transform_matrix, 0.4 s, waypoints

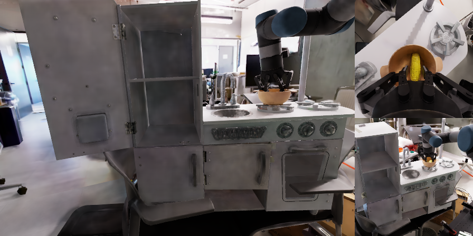R 752 -185 329, 1 -23 -97, -87 -49 10, 41. Camera 204 404 421, 93 -29 -23, -31 -95 -6
matrix: 0.498 -0.867 0.012 0.752 -0.843 -0.487 -0.227 -0.185 0.203 0.103 -0.974 0.329; gripper: 0.041

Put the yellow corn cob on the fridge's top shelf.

matrix: 0.501 -0.865 0.014 0.751 -0.840 -0.490 -0.234 -0.186 0.209 0.106 -0.972 0.327
